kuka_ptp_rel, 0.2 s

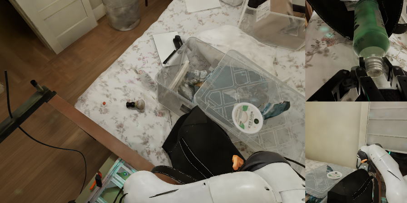R joints -37 59 -27 -97 47 82 2, 299 -283 35, 5 89 -45, 100 -5 2, 33. Camera 84 53 965, 35 24 -91, 57 -82 0

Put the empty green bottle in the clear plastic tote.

PTP_REL {A1 -0.11, A2 -0.07, A3 0.19, A4 0.02, A5 -0.14, A6 0.10, A7 0.16}
GRIP(32.9)
